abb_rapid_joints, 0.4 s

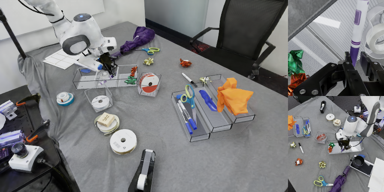R joints -4 34 8 -130 10 180 -25, 582 41 30, 26 8 -96, -27 96 1, 23. Camera 259 -752 602, 41 62 -67, 80 -59 -6
MoveAbsJ [-4.2,33.9,8.0,-130.3,9.5,179.8,-24.6], vmax, fine, tool0;
g_MoveTo 22.6;

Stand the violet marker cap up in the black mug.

MoveAbsJ [-3.7,35.5,7.7,-130.1,9.5,182.5,-25.0], vmax, fine, tool0;
g_MoveTo 22.9;
